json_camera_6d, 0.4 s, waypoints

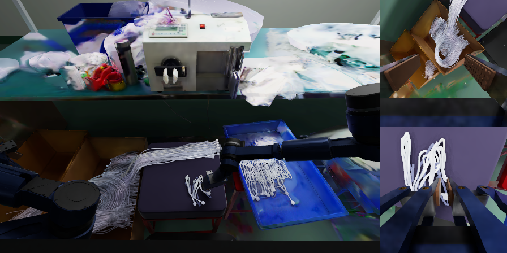R 81 298 880, -16 51 85, 96 -12 25, 10. L -524 125 577, 0 44 90, 74 60 -30, 75. Base. Camera 651, 0 -69 -73
{"right": {"position": [0.081, 0.298, 0.880], "rotation": [-0.224, -0.852, 0.473, 0.962, -0.115, 0.248], "gripper": 0.010}, "left": {"position": [-0.524, 0.125, 0.577], "rotation": [0.670, -0.669, 0.321, 0.742, 0.601, -0.295], "gripper": 0.075}, "base": [0.000, 0.000, 0.000]}

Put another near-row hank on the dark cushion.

{"right": {"position": [0.081, 0.302, 0.884], "rotation": [-0.225, -0.856, 0.466, 0.962, -0.119, 0.247], "gripper": 0.022}, "left": {"position": [-0.524, 0.125, 0.578], "rotation": [0.669, -0.669, 0.322, 0.743, 0.601, -0.296], "gripper": 0.075}, "base": [0.000, 0.000, 0.000]}
